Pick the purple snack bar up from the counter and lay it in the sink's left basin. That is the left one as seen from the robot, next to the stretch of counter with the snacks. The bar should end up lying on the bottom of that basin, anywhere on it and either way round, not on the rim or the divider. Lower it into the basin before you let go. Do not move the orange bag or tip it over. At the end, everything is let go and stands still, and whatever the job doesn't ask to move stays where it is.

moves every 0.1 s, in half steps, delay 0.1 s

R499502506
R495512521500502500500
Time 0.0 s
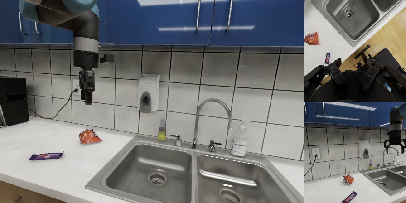C510 R447526374500600499554499416085

R489524545500506500500
R478540571500508500500
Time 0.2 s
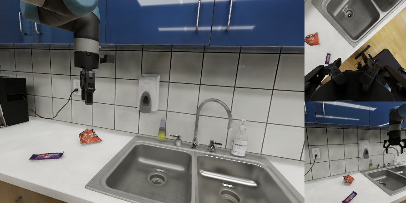C510 R447526376500600499554499416085

R463556592500510500500
R446572606500512500500
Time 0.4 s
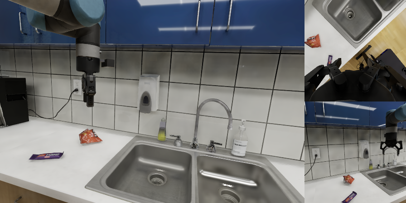C510 R444531385500600499551499414085

R426586616500516500500
R406600618500516500500
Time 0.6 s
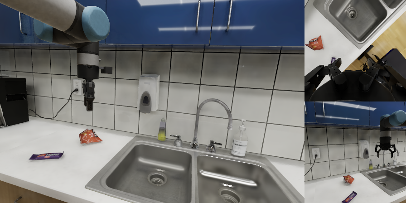C510 R438539396500600499546499411085

R382612613500516500500
R364622602500516500500
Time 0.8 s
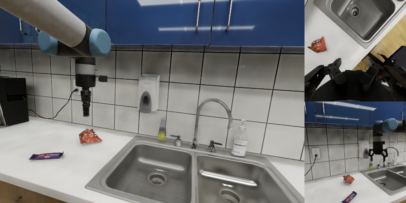C510 R432546404500600500543500410085

R349628588500516500500
R340632570500516500500
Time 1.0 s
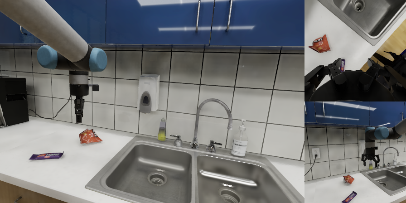C510 R419557413500600500538500407085

R338632549500516500500
R345626529500514500500
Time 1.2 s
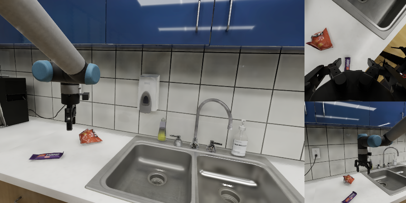C510 R405568419500600500533500406085

R361612513500512500500
R381594500498510501500
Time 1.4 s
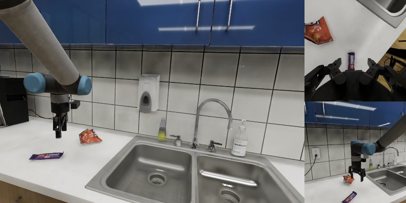C510 R389582422500600500528500404085

R408572493498508501500
R442548492
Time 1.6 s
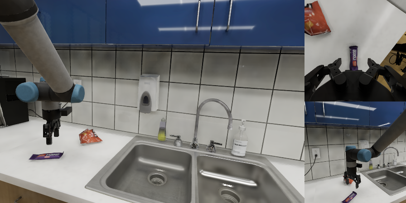C510 R380589422500600500525500403085

R474522494
R492508496
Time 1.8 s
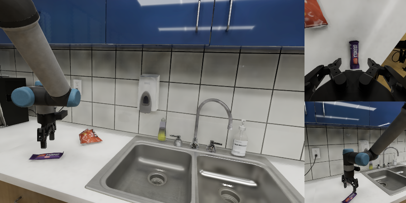C510 R377591422500600500524500403085

R495502496
R495502496
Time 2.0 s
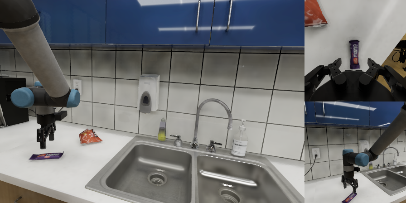C510 R377591422500600500524500403085

R495502496
R498502497
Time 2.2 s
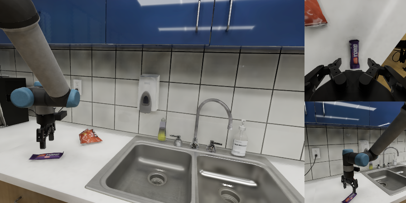C510 R377591422500600500524500403085

hold
hold
R499514498500500500483
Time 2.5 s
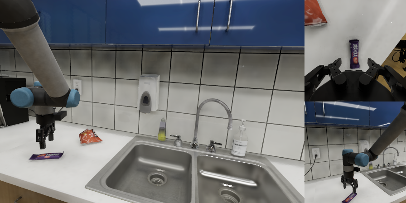C510 R377592421500600500525500403085

R497526500500500500483
R496534501500500500485
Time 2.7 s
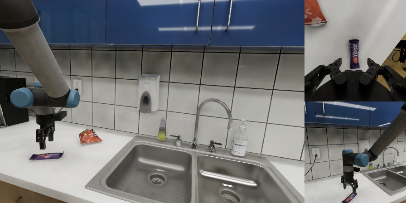C510 R376594421500600500525500403069

R497526502
R498526501
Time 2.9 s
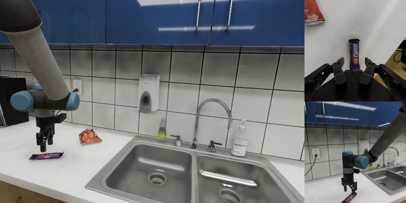C510 R376596422500600500525500403068

R500528500
R500534500500498500500
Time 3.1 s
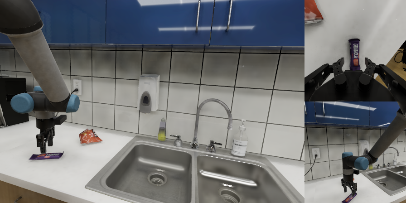C510 R376598422500600500525500403068

R500526500
R500524500500498500493
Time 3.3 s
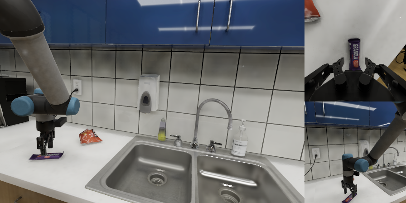C510 R376601422500600500525500403068

R499524498500500500493
R499524498500500500486
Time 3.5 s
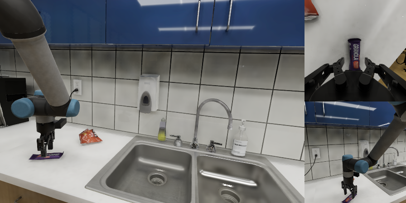C510 R376602422500600500525500403064

R499520498500500500492
R500510500500500500460
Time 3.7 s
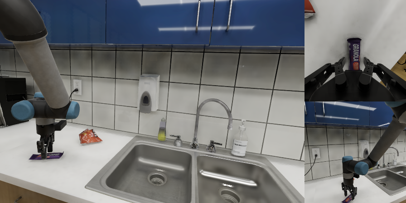C510 R376605422500600500525500403057

R500506500500500500460
R500500500500500500460
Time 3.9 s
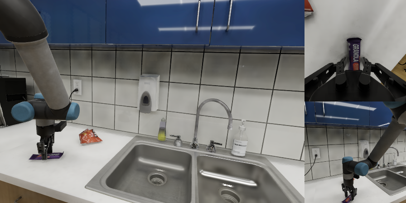C510 R376605422500600500525500403044

R500500500500500500464
R500496497500500500472
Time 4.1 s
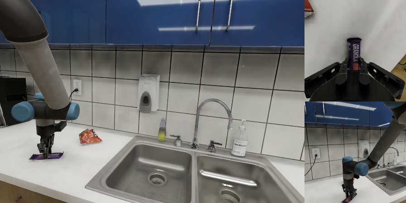C510 R376605422500600500525500403028

R502498499500500500473
R502496499500500500473
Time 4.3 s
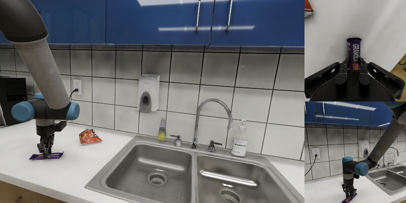C510 R376605422500600500525500403028

hold
hold
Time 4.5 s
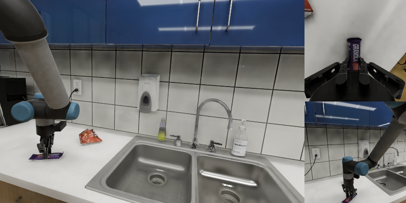C510 R376605421500600499525499403028

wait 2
R501486502
R501474502
R501464502
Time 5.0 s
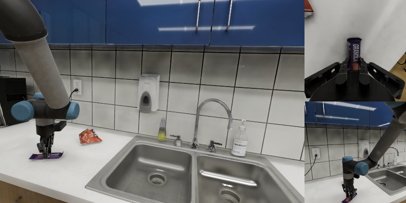C510 R376604421500600499525499403028

R501472502
R500472503
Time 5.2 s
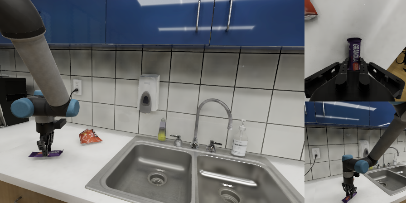C510 R376601421500600499525499403028

R500470503
R500462503
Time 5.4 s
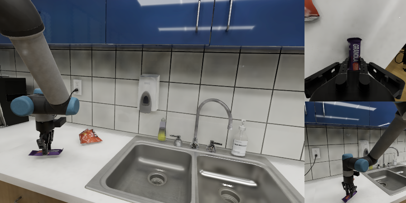C510 R376599421500600499525499403028

R500470503
R500484503
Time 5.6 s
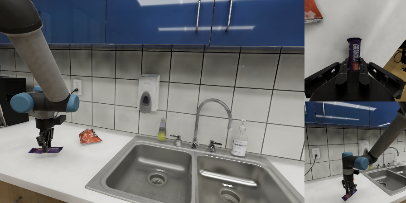C510 R376596421500600499525499403028

R500494503
hold
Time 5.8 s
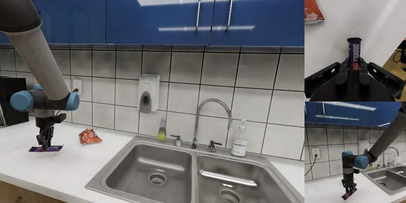C510 R376595421500600499525499403028

hold
R512498506
R549498519
R602500532
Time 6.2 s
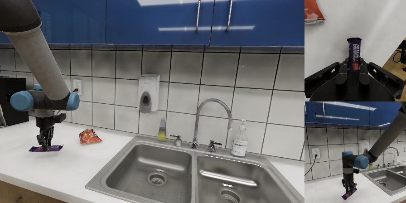C510 R377595422500600499525499403028

R659502542
R707504542
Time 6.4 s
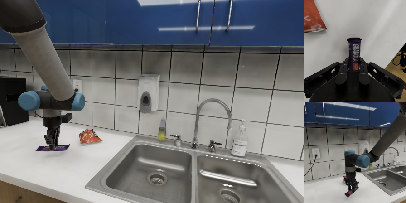C510 R387595425500600499526499403028

R744504532
R771504512
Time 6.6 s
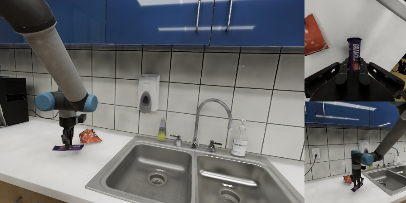C510 R405595429500600500526500403028

R784506486
R785506460
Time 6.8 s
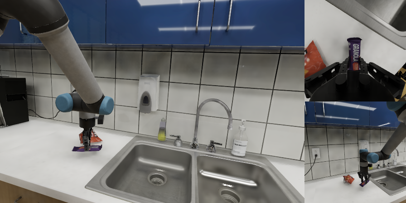C510 R429596429500600500526500403028

R772506435
R751504416
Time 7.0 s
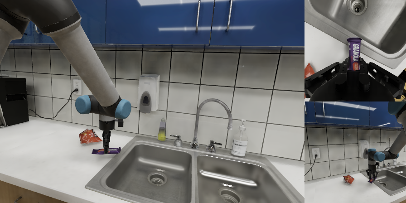C510 R454596426500600500526500403028

R718504405
R680504408
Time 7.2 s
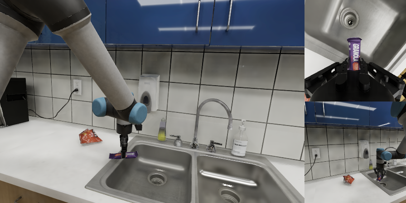C510 R476597418499600500526500403028

R634502422
R584502446
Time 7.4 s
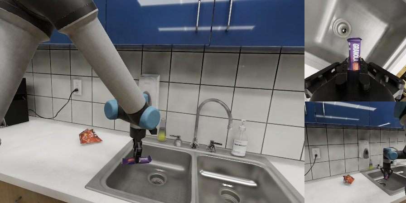C510 R494597409500600500526500403028

R539502472
R515502489
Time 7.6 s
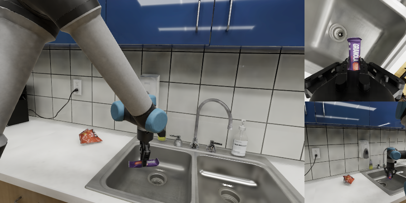C510 R498597406500600500526500403028

R505500496
R505500496
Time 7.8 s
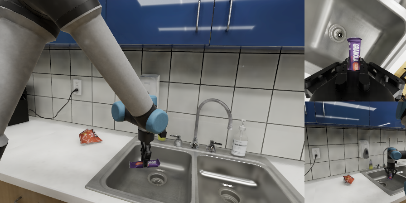C510 R498597406500600500526500403028

R505500496
R505500496
R503500498
hold
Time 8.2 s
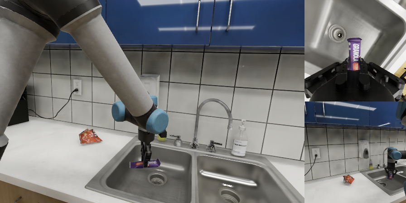C510 R499597406500600500525500403028

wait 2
R507522500
R525574504
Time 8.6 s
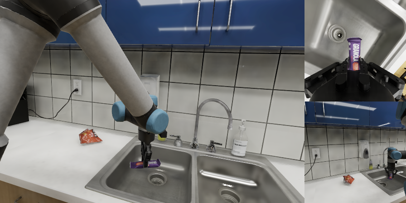C510 R499597406500600500525500403028

R541638502
R548680497
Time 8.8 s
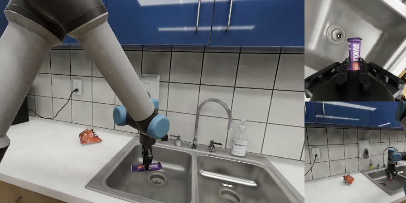C510 R501605406500600500525500403028

R538680487
R523632488
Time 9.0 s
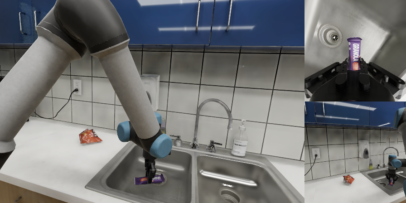C510 R505621406500600500525500403028

R509566491
R503518498
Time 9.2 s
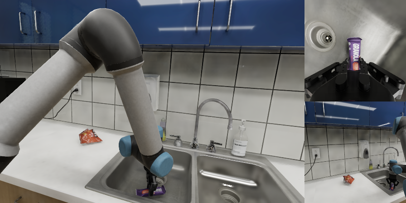C510 R507632405500600500525500403028

hold
hold
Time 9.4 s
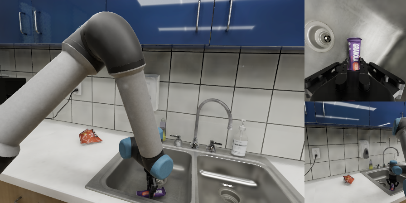C510 R507633404500600500525500403028

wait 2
R500508500
R500514500
R500516500
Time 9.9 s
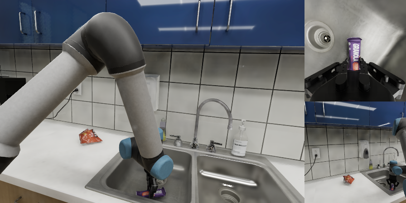C510 R507634404500600500525500403028

R500514500
R500512500
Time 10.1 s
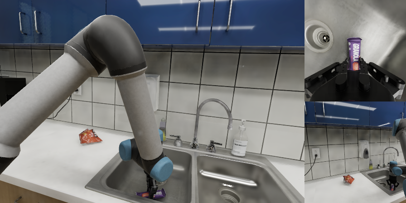C510 R507635404500600500525500403028

R500508500
R501504502500500500540
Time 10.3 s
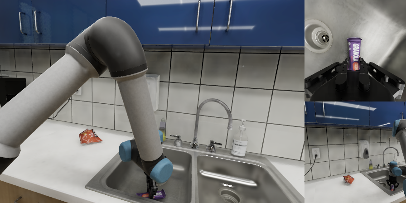C510 R507636404500600500525500403028

R501502502500500500540
R501502502500500500540
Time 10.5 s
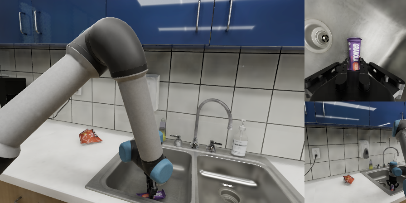C510 R508636404500600500525500403032

R500502500500500500533
R500496500500500500521
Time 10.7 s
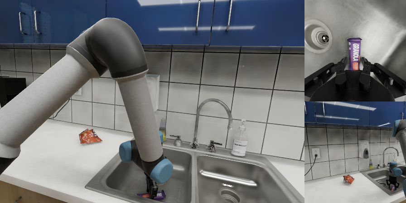C510 R508636404500600500525500403055

R500490500500500500509
R497478500
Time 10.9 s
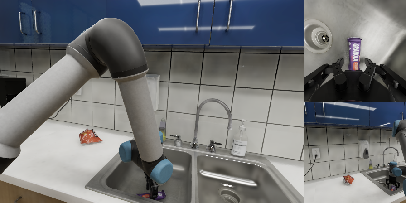C510 R508636404500600500525500403070

R497470500
R499476498
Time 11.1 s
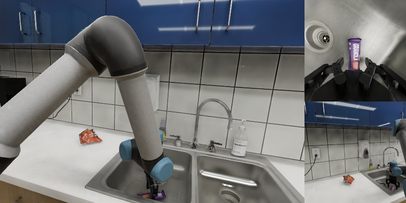C510 R508634404500600500525500403070

R500488500
hold
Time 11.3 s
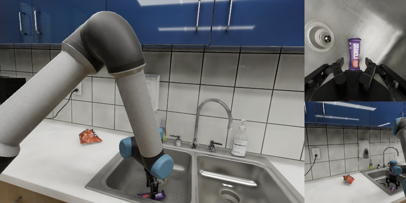C510 R508633404500600500525500403070

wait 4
R501476502
R505424506
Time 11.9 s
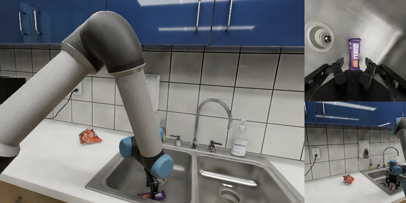C510 R508632404500600500525500403070

R509358509
R504316505
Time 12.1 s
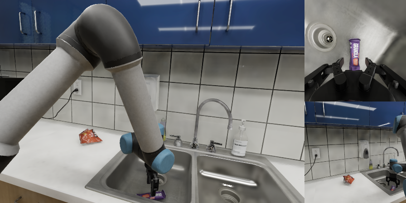C510 R508625405499600499525500403070

R496318498
R492366496
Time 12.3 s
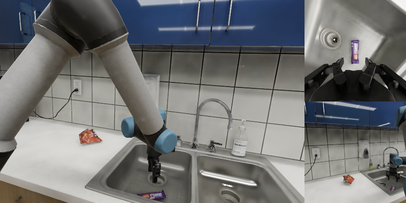C510 R508608405499600499525500403070

R496434498
R498482501
